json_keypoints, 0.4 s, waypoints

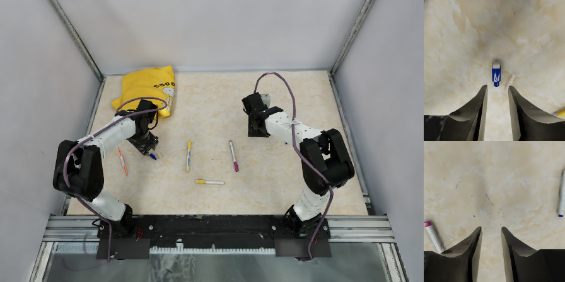R 351 -183 70, 52 -9 -85, -10 -99 4, 25. L 291 250 55, 22 25 -94, 76 -65 1, 24. Camera -186 -51 941, 50 5 -86, 1 -100 -5
{"right": {"points": [288.4, -172.7, 171.6, 353.5, -161.1, 68.9, 349.0, -205.9, 70.9]}, "left": {"points": [263.8, 219.3, 167.9, 307.6, 235.4, 55.1, 273.9, 264.2, 54.9]}}

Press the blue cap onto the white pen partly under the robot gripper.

{"right": {"points": [320.2, -302.6, 171.4, 380.2, -284.4, 66.5, 377.1, -330.5, 66.9]}, "left": {"points": [263.8, 219.3, 167.9, 307.9, 235.4, 55.2, 273.8, 264.6, 55.0]}}
